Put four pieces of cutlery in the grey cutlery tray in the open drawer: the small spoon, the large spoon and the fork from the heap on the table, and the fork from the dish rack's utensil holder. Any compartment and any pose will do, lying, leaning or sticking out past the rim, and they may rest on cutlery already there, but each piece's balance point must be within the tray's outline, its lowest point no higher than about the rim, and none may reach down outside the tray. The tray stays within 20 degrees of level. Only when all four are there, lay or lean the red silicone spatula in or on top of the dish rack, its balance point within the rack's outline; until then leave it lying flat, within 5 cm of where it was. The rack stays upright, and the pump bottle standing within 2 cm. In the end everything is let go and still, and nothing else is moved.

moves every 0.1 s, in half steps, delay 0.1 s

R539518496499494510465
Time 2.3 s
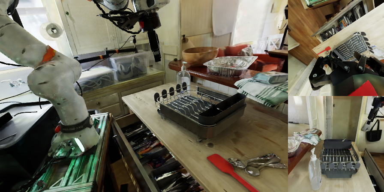C525 R512533392516598490510508599084e384457380

R577534493499488522465
R614548489498482532468
R645556485498480538478
R657560480497480542487
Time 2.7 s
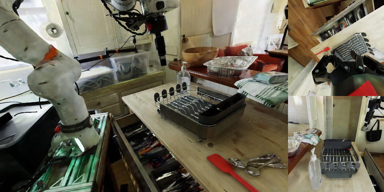C525 R519538393509599491504508600058e395453380

R660560478497480546500
R658558476497478546500
R658552478497478544500
R656550478497478544500
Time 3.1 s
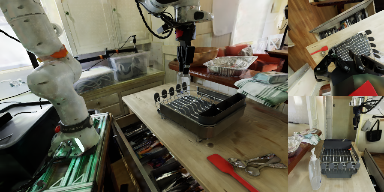C525 R538547391491599491493509599050e428451381

R654548478497478544500
R654550478497478544500
R650552477497478542500
R619536482499484530500
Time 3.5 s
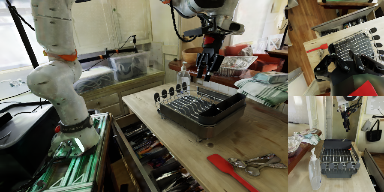C525 R556557389471595487481507598050e459462383

R611538481499484528500
R593538479498480532500
R551558474498478536500
R525582475498478536500
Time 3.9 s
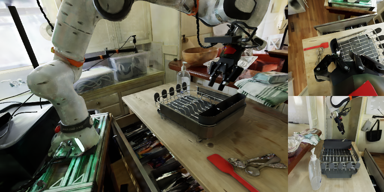C525 R567566386456588484472503596050e480481384

R516560482499484524500
R512530487498490514500
R513498493497494506500
R511478495
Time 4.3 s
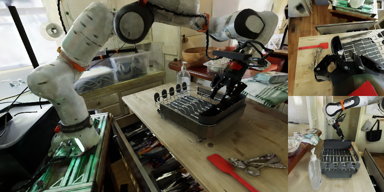C525 R568578383446582481466499594050e490496385

R509474495
R507480495
R507488495
R505498494
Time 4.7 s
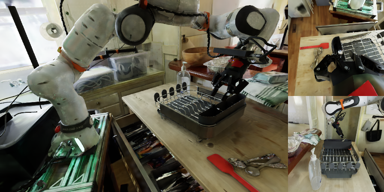C525 R569575383446582480464500593050e490498385

R502504496
R500504498
hold
hold
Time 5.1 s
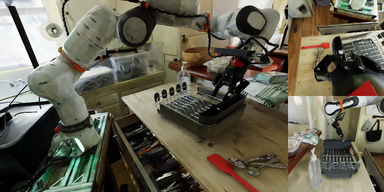C525 R569575383446582479464500593050e491499386

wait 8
R486512496
R473526491502498500500
R465540488
R463548486
R467544486
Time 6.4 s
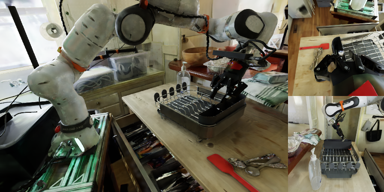C525 R567578382445581478463500593050e490497385

R471536487
R479524492
R487514494
R492508497501502494460
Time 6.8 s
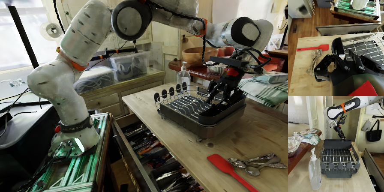C525 R563583381445580478462499593050e488493384

R496506500501502494460
R500506498501502494460
R498506498500502496462
R498506500500502498472
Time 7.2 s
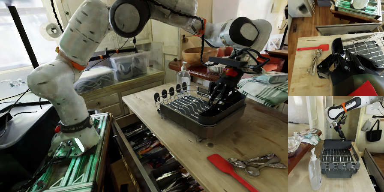C525 R563583380446581478462500592026e487491384

R498506502500502498476
R498506504500502500476
R498506504500502500476
R500506502
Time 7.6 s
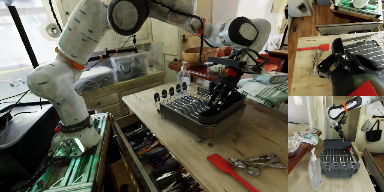C525 R563583380447582478463500593024e486490384

R500506502
R500506502
R500506502
R492476497
R483448494
R475420491
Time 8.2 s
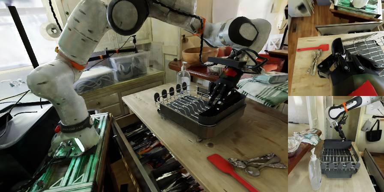C525 R562582380447582479463500593024e486489383

R469394488
R463378488
R459374487
R457376485
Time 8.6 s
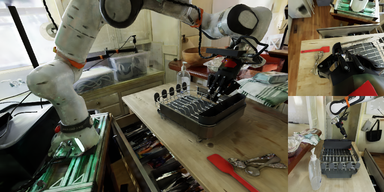C525 R560572379448583479464501593024e482483383

R457380485
R465412488504496504490
R475442491504496504490
R482468496503496506490
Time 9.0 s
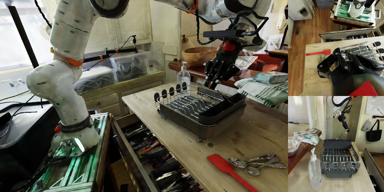C525 R556558378448583479465502594024e477477382

R486480496503496506490
R488484499503496506490
R490482499503496506490
R494482497
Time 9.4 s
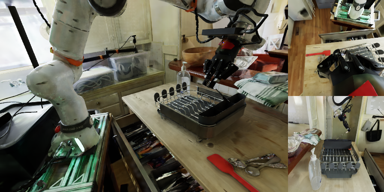C525 R555557377447582479464501593024e476476382

R498484498
R504486500
R506490501
R506496501
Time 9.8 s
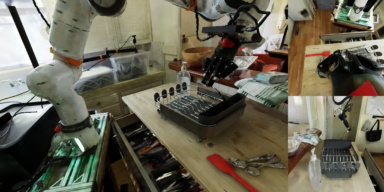C525 R554555377446581479463500593024e476475382

R504502500
R502504500
R502506500
R502506500
R502506500
R502506502
R502504502
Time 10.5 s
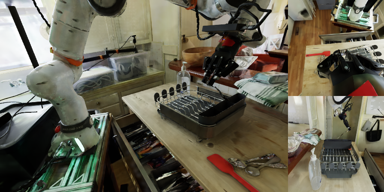C525 R554554377446582479463500593024e476476382

R502502502
hold
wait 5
R460490483500502496490
R420480463503504492490
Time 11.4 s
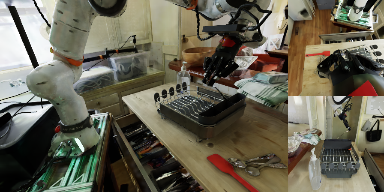C525 R554554377446582479463499593024e475475382

R376476443503506488490
R343474429504506484490
R319484425504504484490
R305498425504504484490
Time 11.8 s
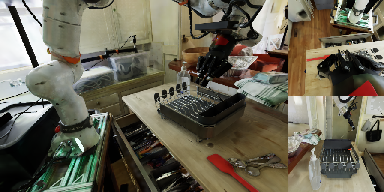C525 R543551369447583481466500594024e464466379

R303524431504504486490
R304544437503502488490
R313572442501502490490
R323590447499500490490
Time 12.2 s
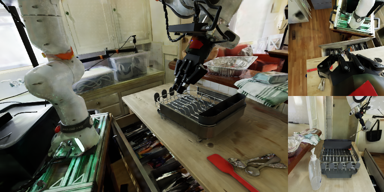C525 R519552358449585485470499595024e442454377

R339612451497498492490
R350626452497496494490
R366640458494494495490
R377646464494494495490
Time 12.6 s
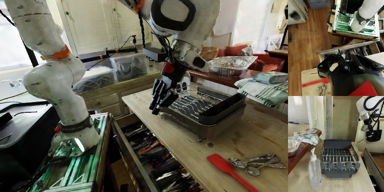C525 R499567351449585487473498596024e430451377

R395652472497494494490
R406656477497494494490
R427654486497494492490
R442654493497496490490
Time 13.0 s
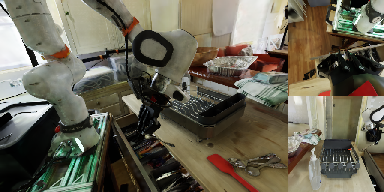C525 R485588347450586487472498596024e430451375

R467648508498496486490
R486640518500494482490
R510630531503494474490
R527624541508492469490
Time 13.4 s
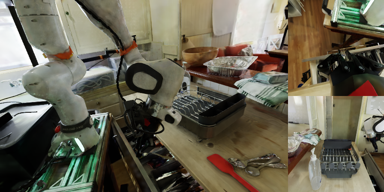C525 R483609348457589487470500595024e441454373

R540616551510492465490
R546612556512494463490
R542614557513494461490
R537618559515494461490
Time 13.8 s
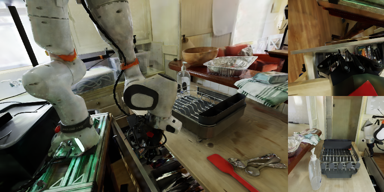C525 R492625354474596490467501594024e455460370

R528630558516496464490
R522640557516496466490
R520634551513498471490
R521626549513498477490
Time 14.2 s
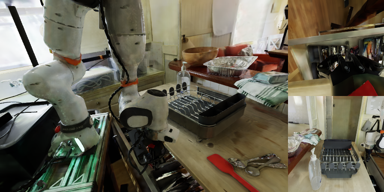C525 R499643359492600496466501594024e472473369

R519604542510498485490
R518582536508500487490
R513548530507500491490
R505522525505502493490
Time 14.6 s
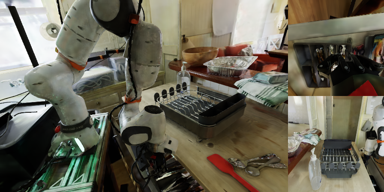C525 R502659363499600499465501593024e486489370

R499502524505502494514
R497492524505502494512
R495490524505502494512
R493490523505502494505
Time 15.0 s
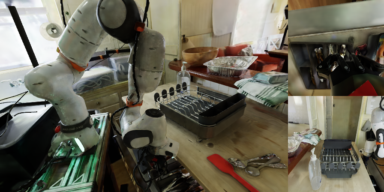C525 R503661363500600499464501593034e488493371

R489492523
R486492517
R489494511
R493494505
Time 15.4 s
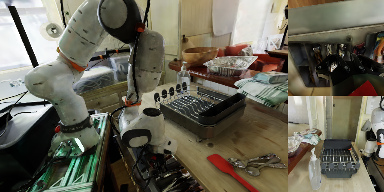C525 R502661365502600500465500594036e488493371

R498496500
R500496500
R502496498
R502496498
R502496498
R502496498
R502496498
hold
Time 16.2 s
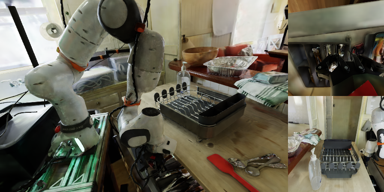C525 R502660366502600501465500594036e488493371

hold
hold
hold
hold
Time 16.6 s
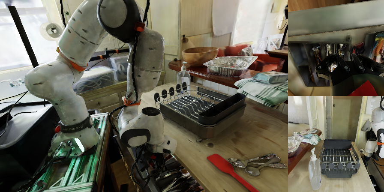C525 R502660366502600501465500594036e487492371

hold
R496466485
R496432469502500498500
R504396450
R512370435
R531354425502502500500
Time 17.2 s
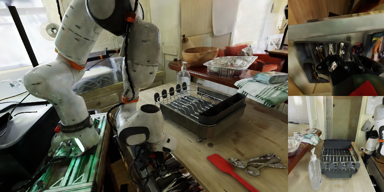C525 R503653362503600502465499594036e482485366

R545346423
R566350421502500500500
R576360420500498500495
R593384430500500502500
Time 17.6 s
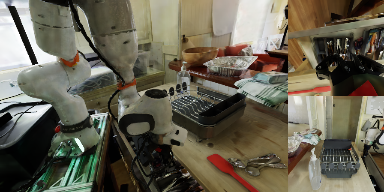C525 R511632351504600503468498595035e461469353

R607408446
R627436466504502502500
R641456478506502503500
R642474488508504503500
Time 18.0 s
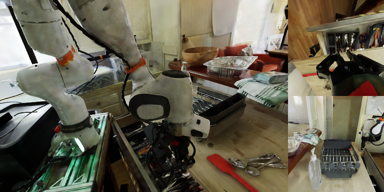C525 R526615338503600499470502596031e451463351

R641490496510504503500
R644506507512504503500
R647514515512506503500
R652520524510508503500
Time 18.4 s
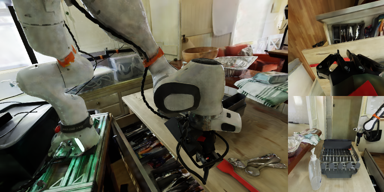C525 R541611334503600498472502596031e455466350

R656524528510508503500
R657528536507508505500
R656530542507508505500
R654532546506508505500
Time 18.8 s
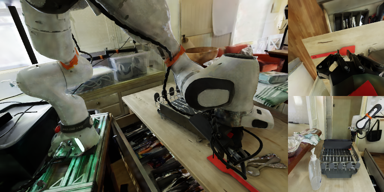C525 R560610335502600499474502597031e464474348

R649534550506508505500
R633534548506508505500
R620534544506506505500
R586534536506504505500
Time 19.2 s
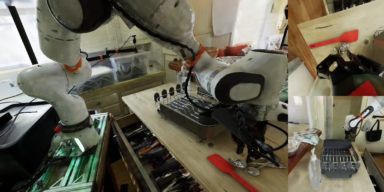C525 R578610339501600498478502597031e474483349

R559532529506504503500
R535530524506502503500
R524526523506502503500
R517522524
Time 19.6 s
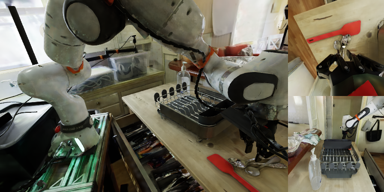C525 R584612340501600498479502598031e479489349

R517522526
R515518526
R514514520
R509506509
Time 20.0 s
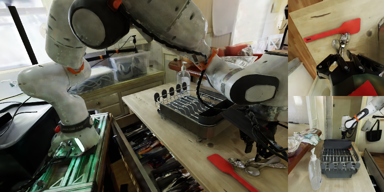C525 R586614343500600500479500598031e481491350

R504500500
R498496496
R496496498
R496496500
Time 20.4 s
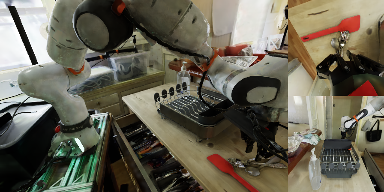C525 R587615343500600501480499598031e482492350

R496498502
R496498502
R496498502
R496498502
R496498502
R496498502
R492510503500496500500
R487522505500494500500
R487532505
R492538503
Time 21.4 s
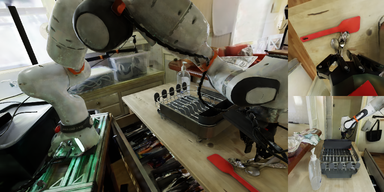C525 R586616344499600501479499598031e482493350

R500536498
R506534497
R510526497497498494500
R512520497497498494500
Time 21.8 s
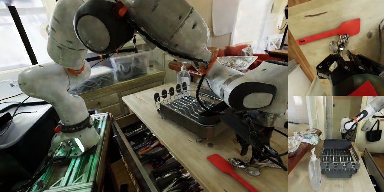C525 R584620344497600502478498598031e482493350

R514516498497498494500
R515512496497498494500
R515512496497498494500
R515512496497498494500
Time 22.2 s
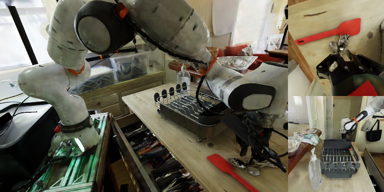C525 R584620344497600502478498598031e482494350

R511512495497498494469
R506510497498498496469
R502506498498500498472
R500502498500500500481
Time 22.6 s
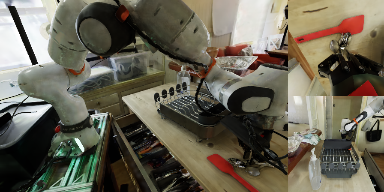C525 R586622344500600500477499597014e483495350

R498502502500502500490
R498500502500502500492
R498500502500502500492
R498500502500502500492
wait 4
R492492501
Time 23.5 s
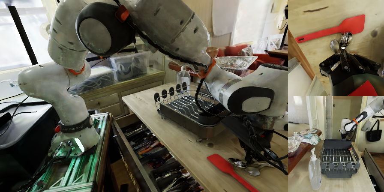C525 R586622344500600500477500597008e483495350

R486482498
R470472495
R457464491
R446442484
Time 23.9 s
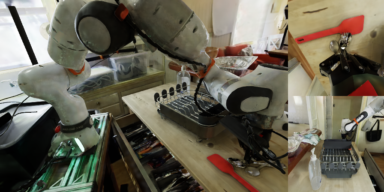C525 R585621344500600500477500597008e482493350

R440424481
R442400481
R444384483
R457406493
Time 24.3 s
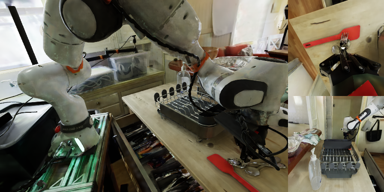C525 R579614341500600499478501598008e477486349

R466434498
R473462505506496505492
R479480508506496505492
R485484506506496505492
